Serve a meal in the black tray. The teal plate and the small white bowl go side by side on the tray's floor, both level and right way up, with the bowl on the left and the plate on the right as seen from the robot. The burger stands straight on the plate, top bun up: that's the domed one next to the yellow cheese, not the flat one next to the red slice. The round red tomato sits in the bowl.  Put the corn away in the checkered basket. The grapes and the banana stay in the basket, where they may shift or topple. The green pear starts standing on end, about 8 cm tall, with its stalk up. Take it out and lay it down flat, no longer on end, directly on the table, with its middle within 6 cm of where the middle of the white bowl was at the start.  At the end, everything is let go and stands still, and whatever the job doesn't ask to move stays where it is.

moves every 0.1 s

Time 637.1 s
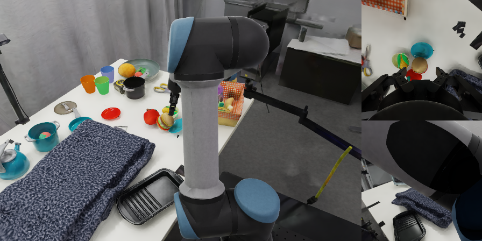C539 R490690507482598503494502400085

R497500502
R498500501
hold
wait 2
R498505502499501502500
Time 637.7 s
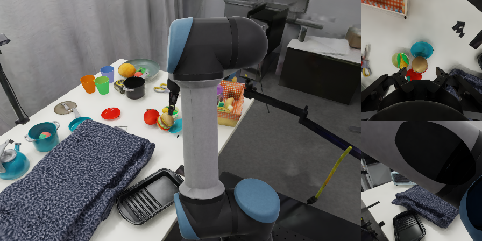C539 R489690507482598502494500400085

R498510502500501504500
R498514503500501506500
R499514503501501507500
R499515503500501507500
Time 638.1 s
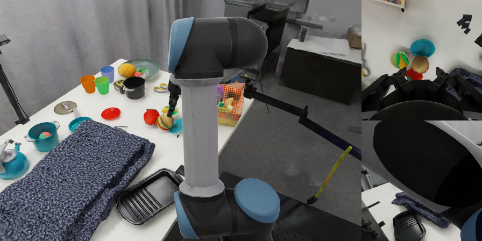C539 R488694508475597502493500400085

R499515502500502507500
R499515501500501505500
R499515501500501504500
R499516501
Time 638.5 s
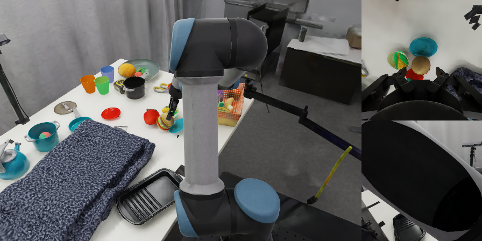C539 R486699509470595503492500400085

R499516500
R498516500
R497515499
R498511499
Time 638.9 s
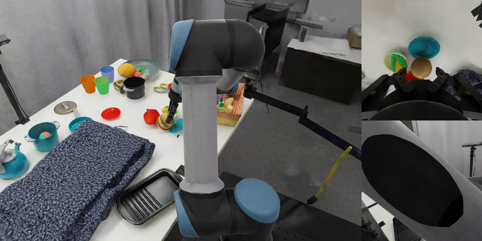C539 R486703509469595503491500400085

R499508499
R499507499
R498508499
R498508498
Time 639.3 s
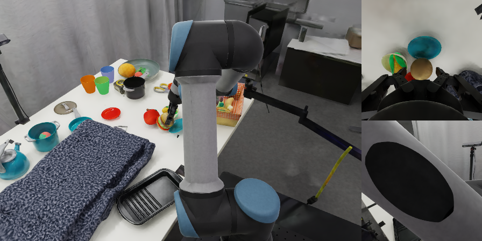C539 R485705509469595503491500400085

R499505498500500500460
R500503499500500500460
R500501499500500500460
R500501499499500500460
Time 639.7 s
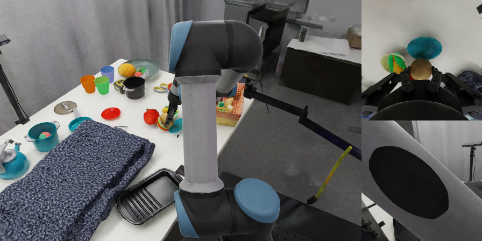C539 R485706509469595503491500400058

R500501499499500500460
R500501499500500500460
R501497499500500498460
R502492498500499497490
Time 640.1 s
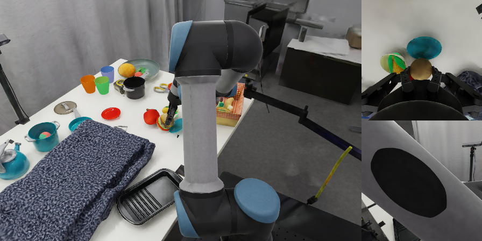C539 R485706509470595503491500400058

R503488498500499496490
R503486499501498496490
R503486499501498496490
R503485499501498496490
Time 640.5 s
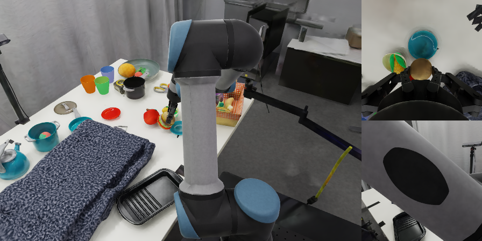C539 R486703508475597502494500400058

R503485499501499496490
R502484500501499495490
R501488501500499497490
R500492502
